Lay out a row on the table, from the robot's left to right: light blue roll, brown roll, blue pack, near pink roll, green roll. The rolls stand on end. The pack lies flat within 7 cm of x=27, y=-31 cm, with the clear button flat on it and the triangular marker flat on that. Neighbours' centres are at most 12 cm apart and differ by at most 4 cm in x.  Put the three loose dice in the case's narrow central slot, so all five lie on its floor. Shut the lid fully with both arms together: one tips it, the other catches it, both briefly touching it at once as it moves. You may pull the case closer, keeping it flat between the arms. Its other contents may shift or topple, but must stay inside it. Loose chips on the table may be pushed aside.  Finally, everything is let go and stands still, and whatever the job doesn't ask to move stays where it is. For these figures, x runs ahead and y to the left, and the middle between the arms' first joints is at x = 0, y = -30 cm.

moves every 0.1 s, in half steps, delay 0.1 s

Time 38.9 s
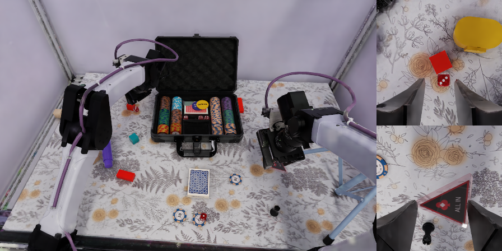C550 R565660348493594534598501519057 L447662421442565549567503575034

L504492502
L504492502
L504492504
L504496502
L504496502
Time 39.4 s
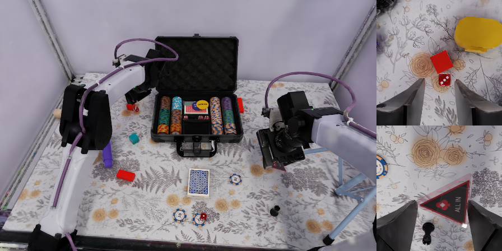C550 R565660348493594534598501519057 L447662421442565549567503575034

L504498502
hold
R478500497 L504516502
R454500495 L506534504
R427498492 L508544506
R415498491 L508554502
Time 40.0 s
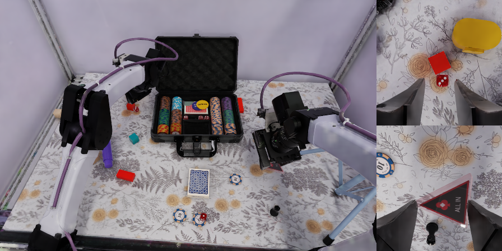C550 R558660348491594534597500524057 L448662422443565550567501575034

R423498493500510502490 L508558500
R425498491500512502490 L506558498
R425498491500514500490 L504552498
R419498491500514500490 L504548496
R444500495500514500490 L504540496
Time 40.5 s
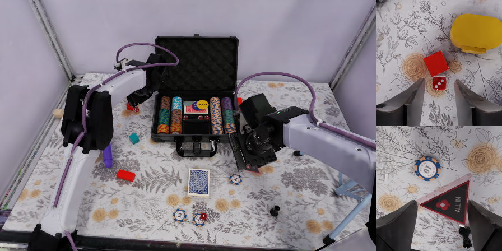C550 R541659346490594534596501527057 L448667423443565550567501575034

R445500493500514500490 L504540496
R443500493500514498490 L502542496
R428498494500512498490 L502546494
R440498494500510500490 L502544492
R443502493500512500490 L504538494
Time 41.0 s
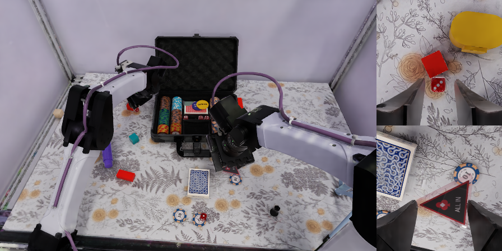C550 R525659344489594534596501528057 L448669423443565550567501575034

R445502491500514498490 L502532494
R430500494502514498490 L502530494
R443500493502510498490 L504528494
R447508491500512498490 L504528492
R450514495500512496490 L502526492
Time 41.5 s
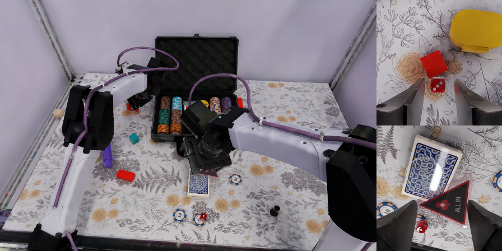C550 R512659342489594534596501528057 L448671423443565550567501575034

R460514500500512496490 L500520494
R472528498502510498490 L502508498500502500495
R494536496502510498490 L502500502502502500495
R504542504502512498490 L502496502502502500493
R508554506502510498490 L502488504
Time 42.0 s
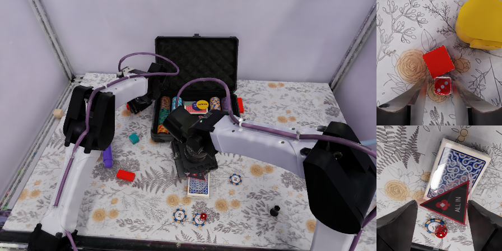C550 R505662342490594534597501526057 L448675422442565549567503575029

R512560503502510496490 L502488502502500500470
R512560503502508498490 L500488500500500500472
R510540505504508500490 L500488500500500500483
R508526507504508500490 L500490500500500500484
R508518506504508500490 L500490500500500500484
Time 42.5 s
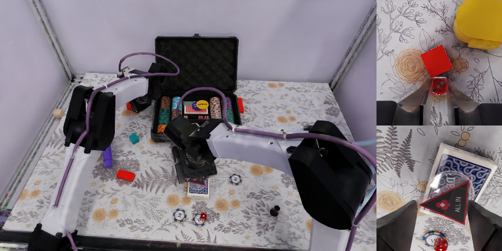C550 R505669341491594533597500525057 L448675422442565549567502575016

R510516505502508498490 L500490500500500500484
R512516503502508498517 L500474502
R514516503502508498517 L500460502
R512514501502508498514 L500436504
R510510499 L500422500
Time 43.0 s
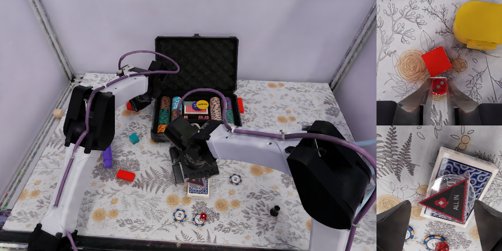C550 R506671341492594534597500524072 L448672422442565549567502575016

R504476502 L498408498
R502446500 L498400496
R505422484508494502500 L525426482498512500490
R506398470518488505500 L552458467496526500490
R508406471518488507500 L550494463492526502490
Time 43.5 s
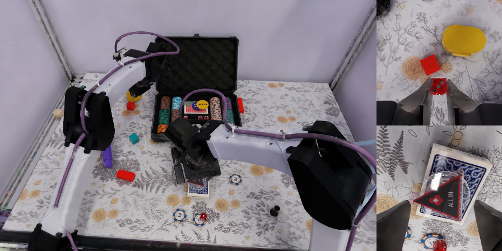C550 R507667341493593536598499522072 L450657422444564552568501573016

R513428455525484509500 L570496468496534500490
R523464447526482506500 L581484485506536496490
R527490444526482502500 L573484486506536494490
R515484447533478508500 L581480485507538492490
R502472460539478516500 L589478487507540492490
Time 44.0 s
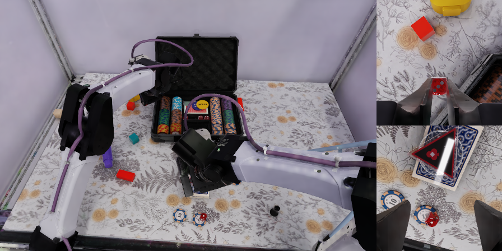C550 R511661329487587547595498530072 L463658414453566559582506557016

R500474468539480518500 L585480487507538492490
R500478468537480518464 L591482484506542492490
R496480472537480518464 L593486480506544492490
R497484476533482516474 L583484483504540492490
R495484480531484516500 L587484483506540492490
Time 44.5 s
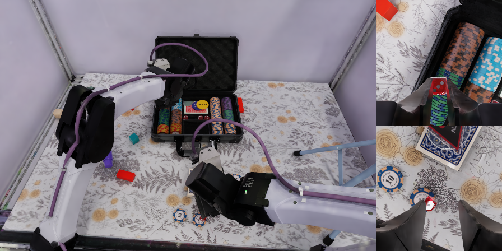C550 R514662319474576559591499542037 L478658409469566568593506536016

R493482488527488514500 L589482483506542492490
R493484490523490513500 L585486481506540494490
R492480498517492509500 L581492481504538492490
R490478505512494507500 L571494488506532492490
R491480509510496505500 L560498490504528492490
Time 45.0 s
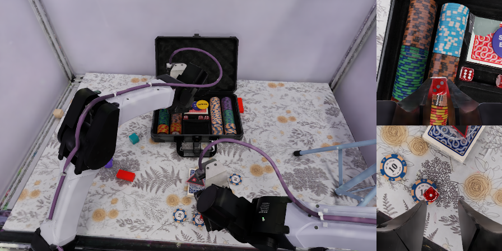C550 R515662317467569565589500546037 L493658404485567573599505515016

R492482506508496504500 L550498493506524492490
R494484504506496502500 L538494498506520492490
R494486502506496502500 L534498498504516492490
R496486502506496502500 L530496498504514492490
R496488500 L530496500506512492490
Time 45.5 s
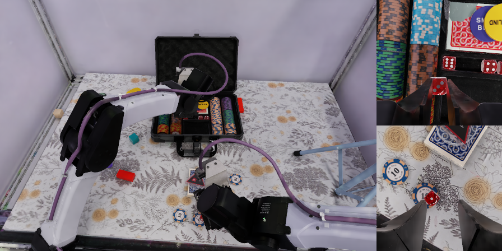C550 R514661317466567566589499546037 L497660403491567574600505507016

R498494500 L530500498506512492490
L528504496504512492490
L526506496504512492490
R500504500 L522502501504510492490
R500504500 L518500501504508492490
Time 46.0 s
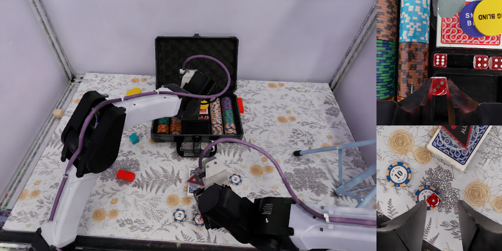C550 R514659317465565567588499547037 L500662402495567574600505503016

R500504500 L516496503504506492490
R500504500 L514496501504506492490
R500504500 L514496501502506494490
R500504500 L512496501502506494490
R502504500 L512494501502506494490
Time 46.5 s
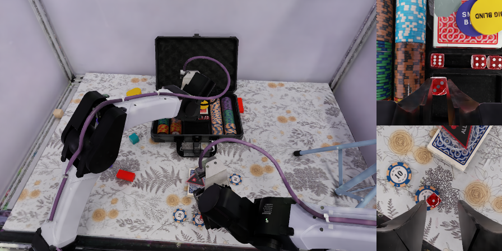C550 R513660317465565567588499547037 L501662402497566575600504501016

L508494502502504496490
L504492500
L502488502
L500488502
L500492502
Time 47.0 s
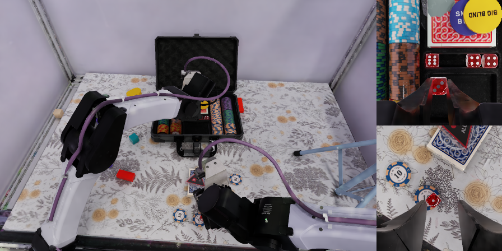C550 R514660317465565567588499547037 L502662402499566575600502499016

hold
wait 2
R498502496498492500500 L513506511
R496506496498484500500 L525512522
R492508493498470500500 L534518530
R488506493500462502500 L534540532
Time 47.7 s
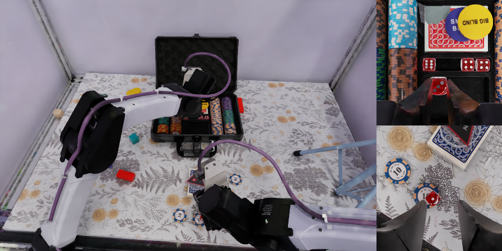C550 R514662317463567564586498551037 L506656405502563578600498499016

R481500491500454506500 L517572517493498508490
R475496489500450508500 L503582510489498511490
R471494490500448508500 L496568502491498509490
R471496488500446508500 L496548504492498506490
R471496486502444508500 L498536502494498504490
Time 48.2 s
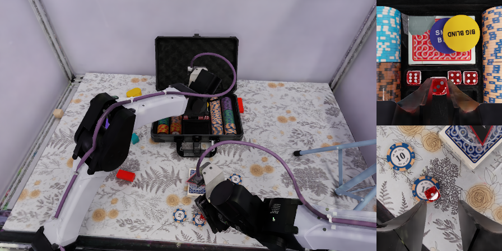C550 R514665316449568553571499570037 L508662407502564577600499499016

R471496486502442508500 L498534502496498504490
R471496486502444508500 L498536500494498504490
R471496486502446508500 L498536502494498504490
R473500486500454508500 L498534502494498504490
R477504483500460506500 L498528500496498504490
